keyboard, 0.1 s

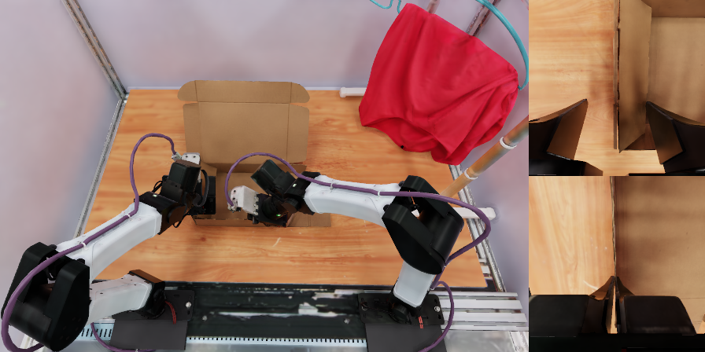R -8 815 330, -49 87 4, 2 -3 100, 2. L -208 802 386, 1 78 62, 100 0 -2, 85. Camera 855, -2 86 51, 100 2 0

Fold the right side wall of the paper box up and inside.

R> x2 L> f2
